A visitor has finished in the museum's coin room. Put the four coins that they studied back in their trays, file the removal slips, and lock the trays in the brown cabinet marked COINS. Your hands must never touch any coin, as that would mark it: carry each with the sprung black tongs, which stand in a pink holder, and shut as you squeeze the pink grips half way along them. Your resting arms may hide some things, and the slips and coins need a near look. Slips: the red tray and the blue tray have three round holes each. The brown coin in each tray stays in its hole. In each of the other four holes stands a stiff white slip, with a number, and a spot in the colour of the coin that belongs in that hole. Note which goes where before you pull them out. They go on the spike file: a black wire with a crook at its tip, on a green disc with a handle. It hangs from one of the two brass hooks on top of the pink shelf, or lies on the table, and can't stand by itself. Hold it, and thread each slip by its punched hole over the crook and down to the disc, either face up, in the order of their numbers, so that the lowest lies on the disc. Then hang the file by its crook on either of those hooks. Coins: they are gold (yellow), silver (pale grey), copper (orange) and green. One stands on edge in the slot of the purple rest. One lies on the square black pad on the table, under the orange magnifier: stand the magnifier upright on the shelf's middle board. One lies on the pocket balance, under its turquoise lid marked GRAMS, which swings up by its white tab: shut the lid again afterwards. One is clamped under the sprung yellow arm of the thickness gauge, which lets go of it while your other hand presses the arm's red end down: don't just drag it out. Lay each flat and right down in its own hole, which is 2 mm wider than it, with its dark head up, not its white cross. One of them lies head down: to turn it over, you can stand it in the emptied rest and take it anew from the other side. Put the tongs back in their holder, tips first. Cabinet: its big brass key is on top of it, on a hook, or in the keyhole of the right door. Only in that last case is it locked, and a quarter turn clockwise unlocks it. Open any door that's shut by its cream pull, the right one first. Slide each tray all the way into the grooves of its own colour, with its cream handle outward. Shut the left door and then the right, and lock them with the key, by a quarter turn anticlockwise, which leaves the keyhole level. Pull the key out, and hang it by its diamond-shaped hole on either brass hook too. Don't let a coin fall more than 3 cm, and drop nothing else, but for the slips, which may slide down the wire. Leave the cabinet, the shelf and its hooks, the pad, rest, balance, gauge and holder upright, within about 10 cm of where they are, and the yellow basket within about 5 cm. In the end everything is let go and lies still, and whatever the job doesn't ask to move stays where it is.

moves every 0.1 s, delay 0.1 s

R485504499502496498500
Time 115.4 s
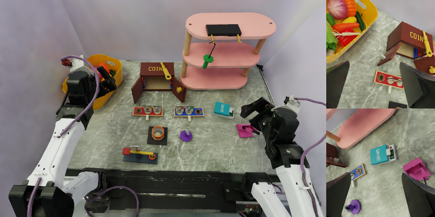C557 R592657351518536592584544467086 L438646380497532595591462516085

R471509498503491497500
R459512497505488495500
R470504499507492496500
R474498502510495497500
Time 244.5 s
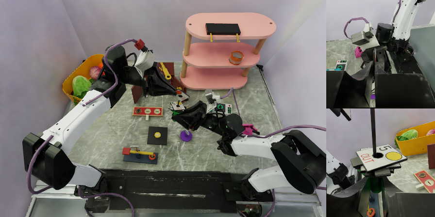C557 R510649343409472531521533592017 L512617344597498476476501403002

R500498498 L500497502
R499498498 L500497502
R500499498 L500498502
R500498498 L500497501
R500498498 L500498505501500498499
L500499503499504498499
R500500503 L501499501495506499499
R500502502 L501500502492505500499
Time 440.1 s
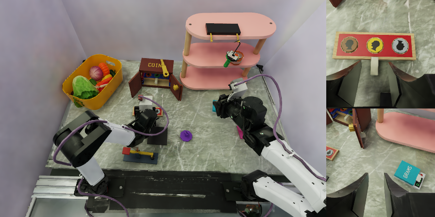C557 R558657366467525591594498535026 L480702375501544590600498499044

hold
hold
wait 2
L500507500500501499493
L500512499500501499493
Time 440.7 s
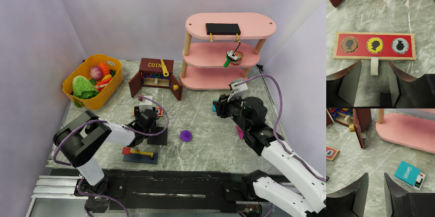C557 R558657366467525591594498535026 L480702375501544590600498499043

L500514500500501499492
L502510502
L504501505503501497494
L504498505504501497500
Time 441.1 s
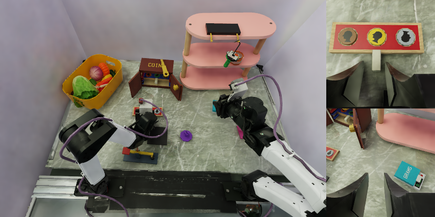C557 R558657366467525591594498535026 L479708373502546589600500498034

L503498504503501497495
L502498503
L502498503
L502498502
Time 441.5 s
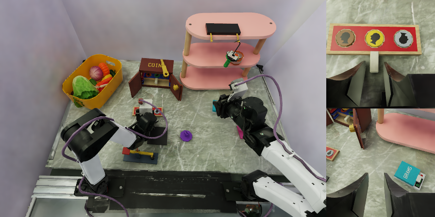C557 R558657366467525591594498535026 L480708374503544590600498498030

L502498502
L501498502
L501498502501500500471
L501498502501500500471
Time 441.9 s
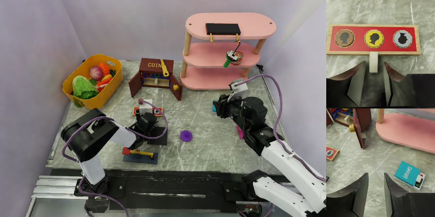C557 R558657366467525591594498535026 L480708374503544590600497498019

L500499502501500500482
L500499502500500500488
L500499501500499500488
L500498501500499499488
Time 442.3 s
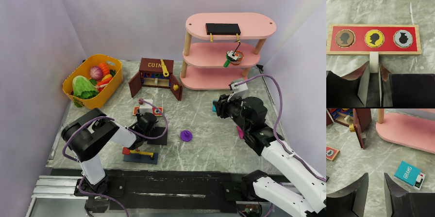C557 R558657366467525591594498535026 L480708374503544590600498497014

L500492501
L500486501
L504463503500502500490
L508441506500505500490
L515435519502509499490
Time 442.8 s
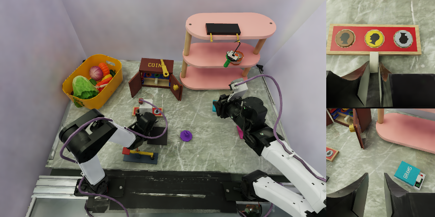C557 R558657366467525591594498535026 L480704373504546589600499496014

L520439530503512498490
L515467535501511501490
L509491535498509503490
L507500537498507504490
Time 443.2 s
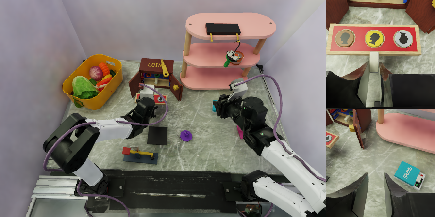C557 R558657366467525591594498535026 L484690384512543590599495489014

L507499538499506502490
L508491530502505501490
L510484529504505499490
L510483527504504499490
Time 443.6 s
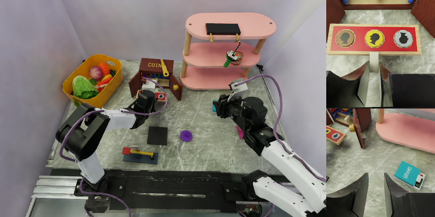C557 R558657366467525591594498535026 L484695391513547587599498486014

L509482529504504499490
L507483526504503499490
L506484521504503499490
L507485518504503499490
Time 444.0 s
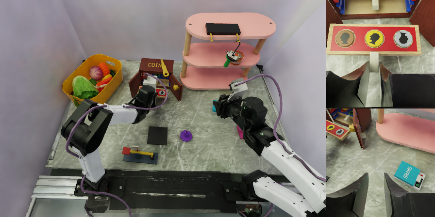C557 R558657366467525591594498535026 L485694397515547587599498484014

L507485518504503499490
L507484519504502499490
L506483519504502499490
L506483519504502499490
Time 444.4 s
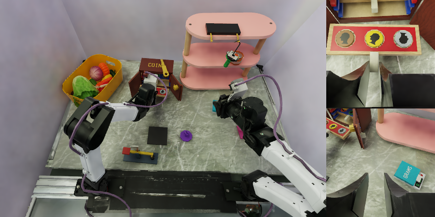C557 R558657365467525591594498535026 L486695400516547587598498483014

L506484515504502499490
L505484512504502499490
L505485509504501499490
L505483509504501499490
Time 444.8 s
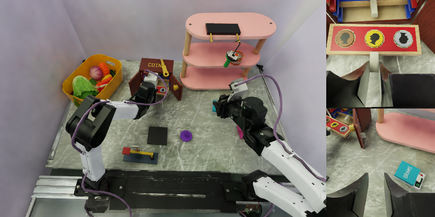C557 R558657365467525591594498535026 L486695402517547587598497482014

L505483509504501499490
L505483509504501499490
L504485508504501499490
L503490505
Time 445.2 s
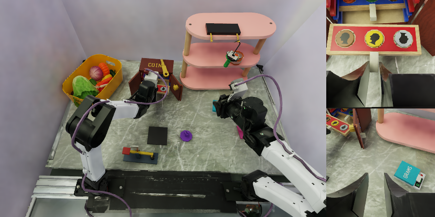C557 R558657365467525591594498535026 L487692404518545588598497481014

L501494502
L501496501
L501496501
L500496501
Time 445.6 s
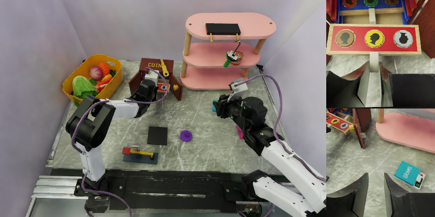C557 R558657365467525591594498535026 L487692404518544588598498481014

L500496501
L501496501
L500496501
L500497501
L500497500
L500498500
L500498500
L500498500
L500498500
L500498500
L500498500
L500498500
L500498500
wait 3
L500500502500499501490
L500501504
L501500508
L501500511
L501502513
L500508512
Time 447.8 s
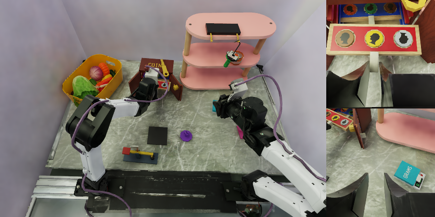C557 R558657365467525591594498535026 L488687407518540590598496482014

L500515507496500503490
L499521504495500503490
L499522503495501503490
L498522503494501503490
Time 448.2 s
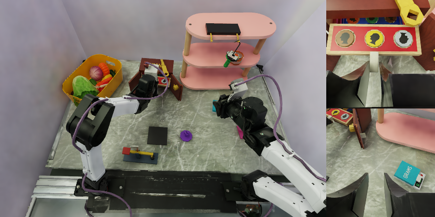C557 R558657365467525591594498535026 L488686409518539590598496482014

L497521504495500503490
L497519504495500503490
L498520502495501503490
L499520501495501503490
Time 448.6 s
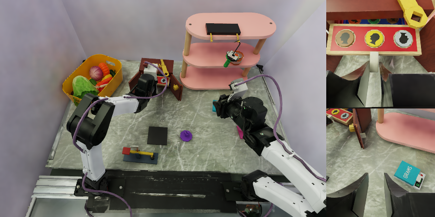C557 R558657365467525591594498535026 L487686410518539590598496482014

L498521501495501504490
L499521500495500503490
L499521500495500503490
L499521500495500503490
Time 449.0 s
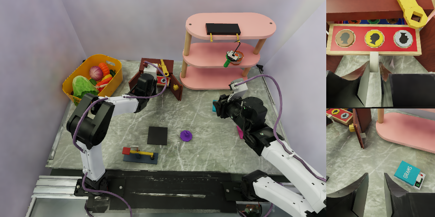C557 R558657365467525591594498535026 L487687411518539590598496481014

L499519500495500503490
L499515498495500502490
L498515496495500501490
L498514495495500501490
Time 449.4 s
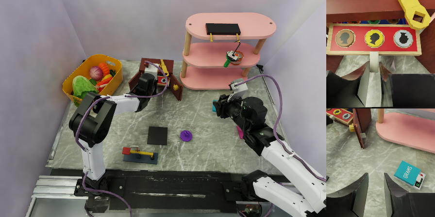C557 R558657365467525591594498535026 L487688412518540590598498481014

L498514495495500501490
L498514495495500501490
L498513495496500501490
L498513495496500501490
L498512495496500501490
L498511495496500501490
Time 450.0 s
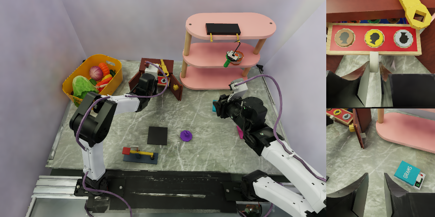C557 R558657365467525591594498535026 L487688412518540590598498481014

L498510495496500501490
L498509495497500501490
L498509495497500501490
L498509495497500501490
L498509495497500501490
L498508495497500501490
L498508495497500501490
L498508495497500501490
L499507496
L499506496
L499505497
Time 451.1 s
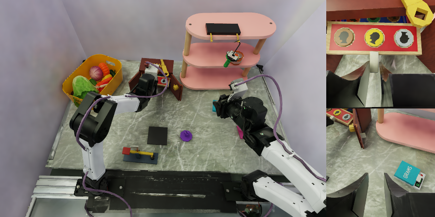C557 R558657365467525591594498535026 L487689412518541589598498481014

L499503497
hold
hold
L500497502
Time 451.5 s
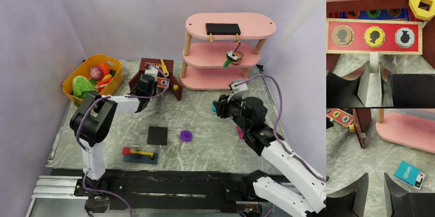C557 R558657365467525591594498535026 L487692410518544588598499481014

L500496502
L501494503
L501494503
L501494503
L503488503
L504482503
L504481498501499499490
L505480495
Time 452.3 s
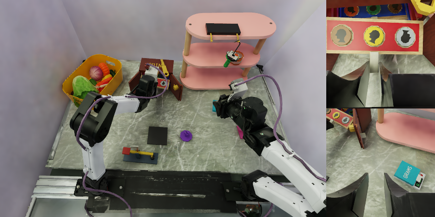C557 R558657365467525591594498535026 L486692410518545587598499481014

L503480489497499499490
L502479486494499500490
L503478487493499500490
L505467496496499498490
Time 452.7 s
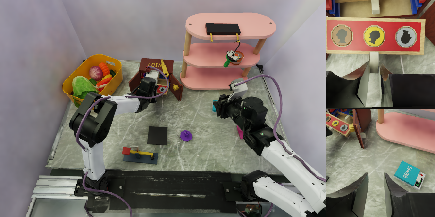C557 R558657365467525591594498535026 L484702401513562577598501482014

L511456509502500496490
L516449520506501494490
L518448528510502493490
L518452530512502493490
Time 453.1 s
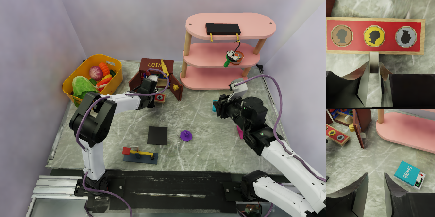C557 R558657365467525591594498535026 L482704396509573568599502484014

L518455532514502493490
L518457535515503494490
L518457537515503494490
L518454539516503493490
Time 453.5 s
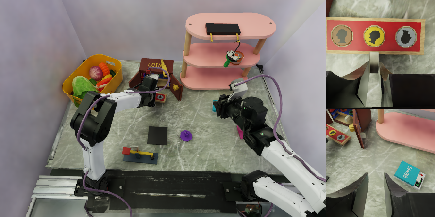C557 R558657365467525591594498535026 L483704396509575566599502484014

L517453539517502493490
L516452538518502493490
L516453537518502494490
L516453536517503494490
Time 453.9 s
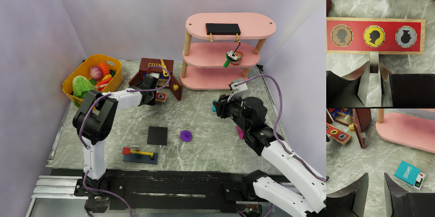C557 R558657365467525591594498535026 L483704398509575565599502484014

L516452536518503494490
L516452535518502494490
L515453534518502493490
L515453534518502493490
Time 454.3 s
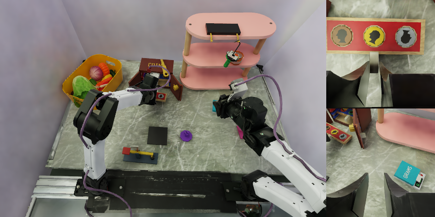C557 R558657365467525591594498535026 L483704398510575565599502484014

L515453534518503494490
L515454533517502494490
L513461528515502495490
L509470520512502496490
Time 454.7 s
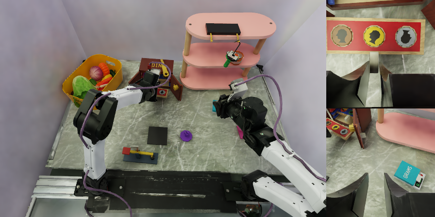C557 R558657365467525591594498535026 L486698404512570570599500483014

L506480512509501497490
L504486507506501498490
L502488505505500498490
L501491502503500498490
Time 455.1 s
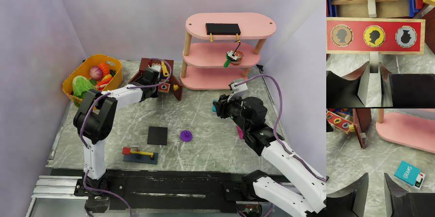C557 R558657365467525591594498535026 L487694407514565574598499482014

L501494500
L500498499
L499503497
L499506497
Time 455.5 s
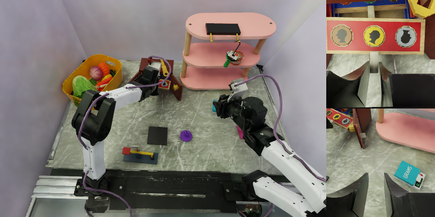C557 R558657365467525591594498535026 L488691408516563576598498482014

L499506497
L499506497
L499506497
L499506497
L499506497
L498506497
L499505498
L499504498
L499502499
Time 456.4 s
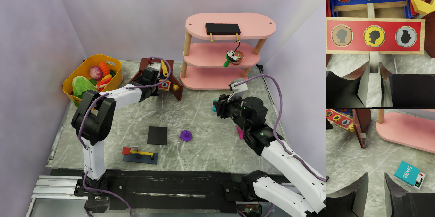C557 R558657365467525591594498535026 L488692407516563576598498481014

L499502499
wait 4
L499502500498500501490
L499502500497500501490
L499502500496500501490
L500500502496499501490
L502498504496499501490
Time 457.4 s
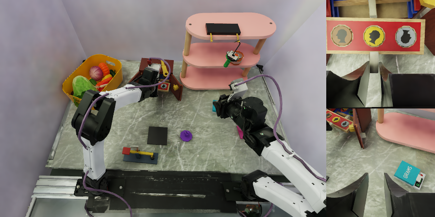C557 R558657365467525591594498535026 L486694406514567573598499482014

L503496507
L503499507497500500490
L502504505497500501490
L501506505497500501490
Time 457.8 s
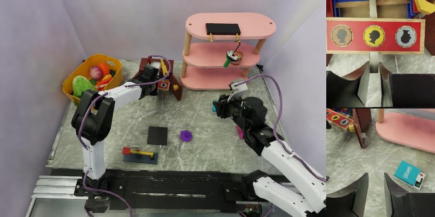C557 R558657365467525591594498535026 L487692406514568572598498483014

L502505505
L503503507
L503501507
L501500506
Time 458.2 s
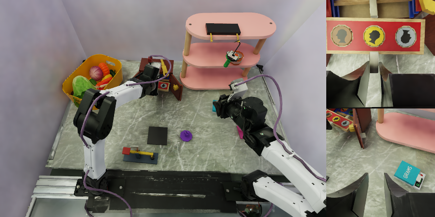C557 R558657365467525591594498535026 L487693407514569571598499483014

L500500505
L500500506
L500500506
L499500505
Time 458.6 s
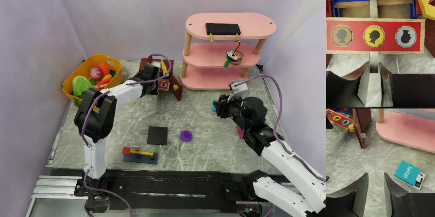C557 R558657365467525591594498535026 L487693408513569571599498483014

L499500505
L499499505
L500499506
L500499505
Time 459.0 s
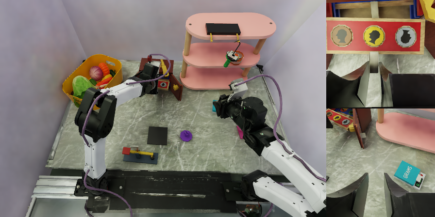C557 R558657365467525591594498535026 L487693409514569571599498483014

L500500505
L499500504
L499500503
L499500503
L499500503
L500500503
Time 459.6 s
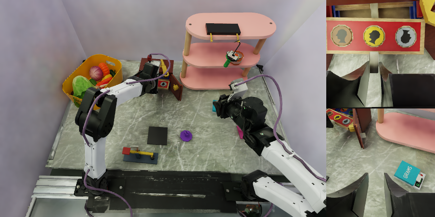C557 R558657365467525591594498535026 L487693410514569571599497483014

L499500502
hold
hold
hold
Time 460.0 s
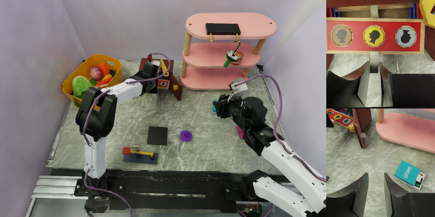C557 R558657365467525591594498535026 L487693410514569571598498483014

L499500502
L500500503
L500500505
L500500506
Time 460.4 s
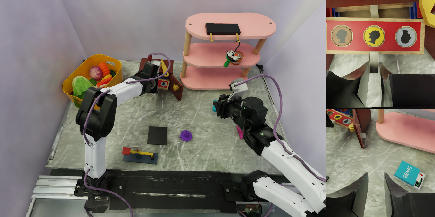C557 R558657365467525591594498535026 L487693410514569571598498482014

L500500505
L500500504
L500500504
L500500504
